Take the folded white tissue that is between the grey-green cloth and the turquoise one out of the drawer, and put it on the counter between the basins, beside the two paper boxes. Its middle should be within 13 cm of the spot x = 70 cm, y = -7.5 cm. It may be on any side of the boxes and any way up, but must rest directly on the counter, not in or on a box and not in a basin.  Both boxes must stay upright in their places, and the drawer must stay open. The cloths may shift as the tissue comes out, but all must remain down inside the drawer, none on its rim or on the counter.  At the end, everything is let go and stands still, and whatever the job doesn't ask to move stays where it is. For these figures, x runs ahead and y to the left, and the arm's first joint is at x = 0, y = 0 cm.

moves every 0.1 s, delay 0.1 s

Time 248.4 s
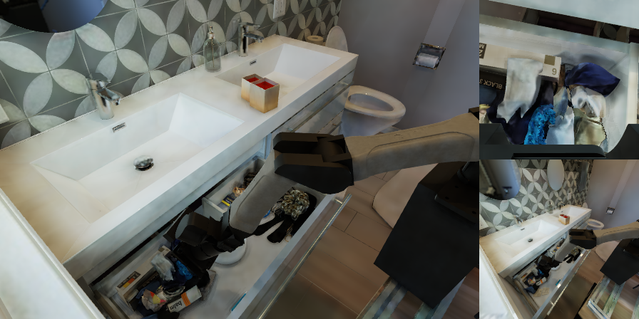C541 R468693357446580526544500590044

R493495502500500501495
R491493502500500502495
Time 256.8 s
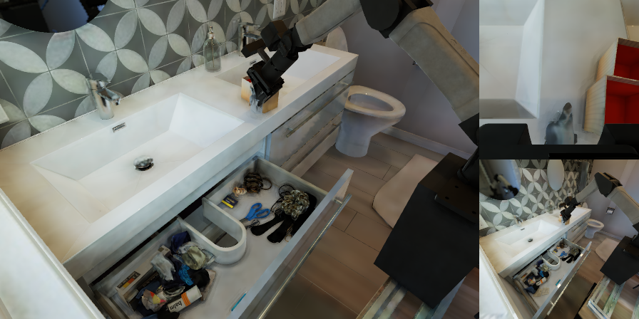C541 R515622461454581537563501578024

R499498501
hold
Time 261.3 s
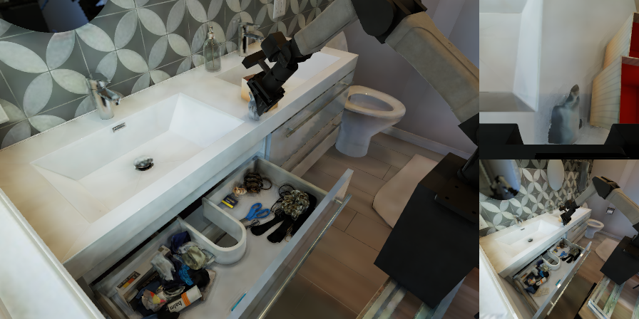C541 R517629458456583534563502578032

R513431496506500504529
R515432496506500504529
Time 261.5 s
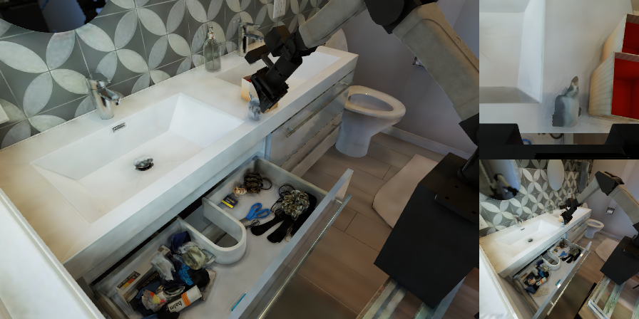C541 R519623456456583534563502578038

R514446494504500503530
R513459493502499502511
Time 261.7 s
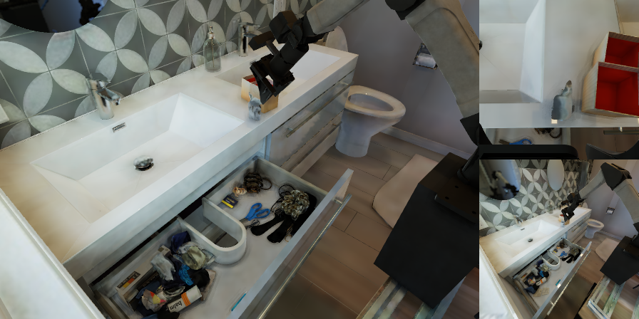C541 R521613456455581537564501577064

R509475493501499501508
R507484494
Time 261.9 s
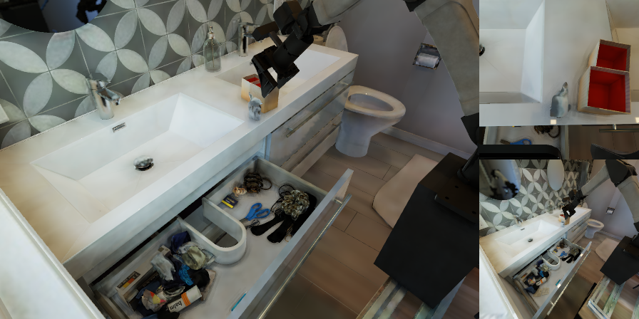C541 R522609455454580538564500577075

R505487495
R503486497
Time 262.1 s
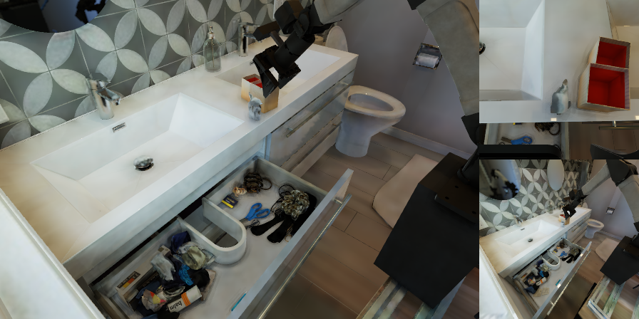C541 R523609454455581537564501577074

R502485499502498502500
R502484500502498502500
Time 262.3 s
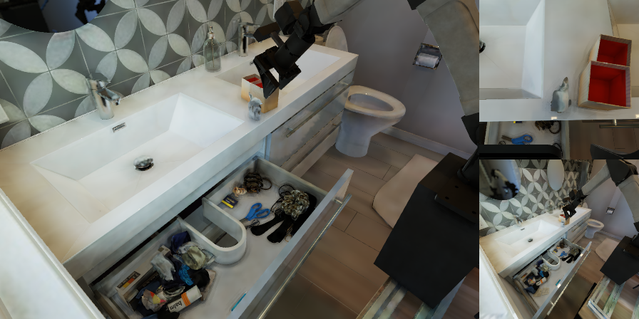C541 R523609454455582537564501577074

R501484501502499502500
R499487502502499502500
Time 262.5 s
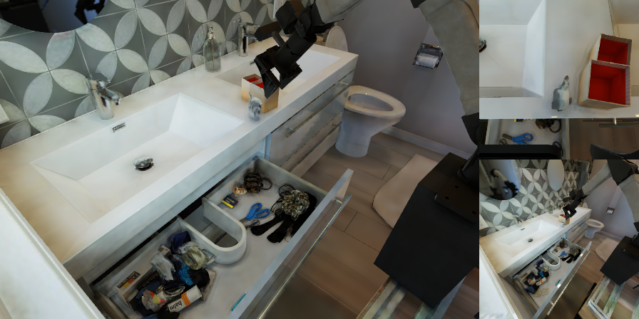C541 R524608453455581537564501577074

R499493501
hold
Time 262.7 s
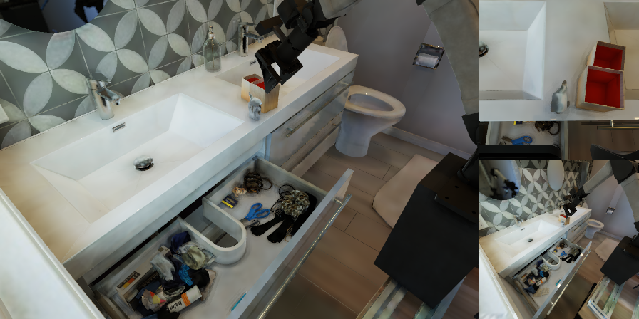C541 R524604454453580538563500577074

R500504498
R500504499
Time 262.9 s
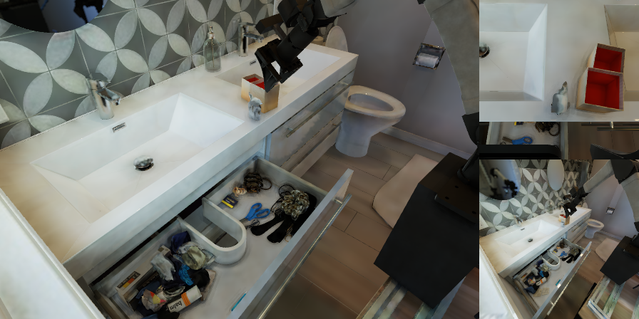C541 R523604454453580538563500578074

R500503500
R500503500
